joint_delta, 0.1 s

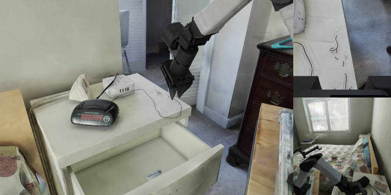R joints 3 123 78 -16 7 11, 458 14 224, 48 -9 -87, -16 -99 1, 25. Camera -84 498 617, 73 -49 -49, -56 -83 0

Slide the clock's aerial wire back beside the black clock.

R487538522513486489502
